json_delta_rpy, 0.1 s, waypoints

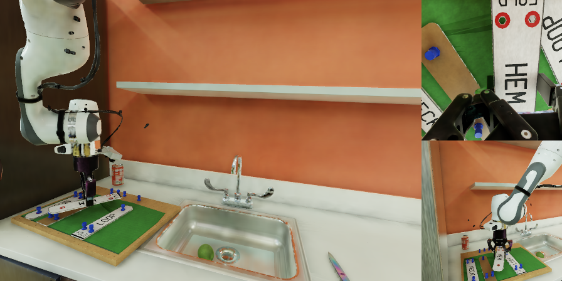R 453 227 189, 1 1 -100, -54 -84 -2, 51. Camera -78 -368 532, 95 28 -16, 29 -96 5

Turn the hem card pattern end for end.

{"arm": {"position": {"x": -0.7, "y": 0.8, "z": 1.0}, "rotation": {"roll": -0.5, "pitch": 0.7, "yaw": -45.1}, "grip": 0.14}}
